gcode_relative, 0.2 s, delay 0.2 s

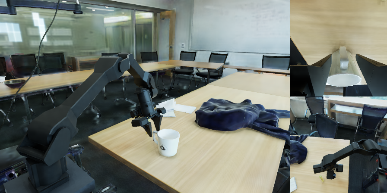R 471 86 74, 2 -34 -94, 100 5 1, 51. Camera -100 -378 472, 71 64 -30, 67 -74 0

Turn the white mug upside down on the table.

G91 G1 X-0.3 Y0.2 Z-0.7 A0.1 B0.0 C-0.4 S11.3
